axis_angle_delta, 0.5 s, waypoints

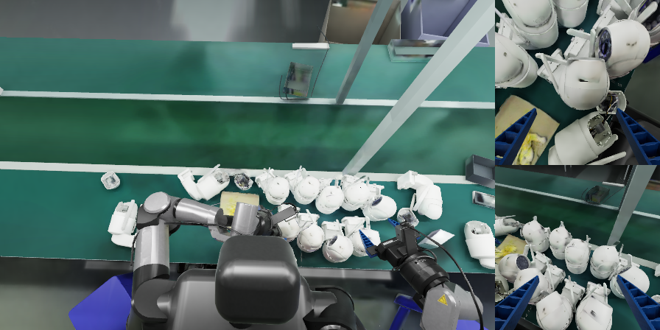R 249 -417 352, 77 29 -57, 37 -93 2, 101. L 274 -113 209, 22 -45 -86, -88 -47 2, 101. Camera 40 -16 1243, 42 2 -91, 4 -100 0

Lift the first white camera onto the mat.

left position: -0.4 -1.4 -0.5; rotation: 0.43 -0.54 -0.73 2.1
